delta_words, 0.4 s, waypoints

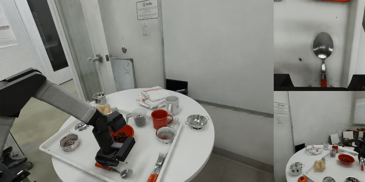R -196 556 469, 15 99 -4, -44 2 -90, 38. Camera 592, -6 44 89, 99 14 0

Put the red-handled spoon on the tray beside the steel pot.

R left 5 down 14 near 4 tipnear 1 ccw 1 tipleft 2 open 1
